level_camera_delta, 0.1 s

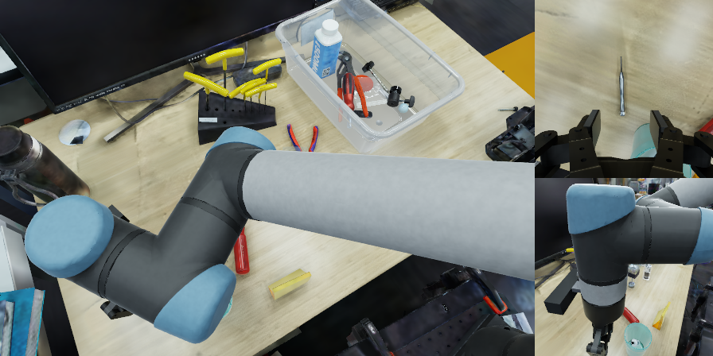R -189 596 101, 0 100 0, 64 0 77, 45. Camera 715, -1 89 46, 100 1 0

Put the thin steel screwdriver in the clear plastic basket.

R497537496500499500501
